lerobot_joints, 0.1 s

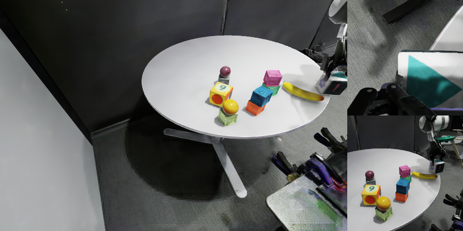R joints -27 39 -11 -105 7 121 -10, 421 -335 61, -31 21 -93, 53 85 1, 73. Camera 142 540 540, 66 -24 -71, -42 -90 -9
{"j1.pos": -27.2, "j2.pos": 38.5, "j3.pos": -11.4, "j4.pos": -105.1, "j5.pos": 6.7, "j6.pos": 121.2, "j7.pos": -9.9, "grip.pos": 83}

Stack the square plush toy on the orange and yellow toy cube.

{"j1.pos": -26.7, "j2.pos": 36.7, "j3.pos": -11.8, "j4.pos": -105.4, "j5.pos": 6.0, "j6.pos": 120.1, "j7.pos": -9.6, "grip.pos": 37}
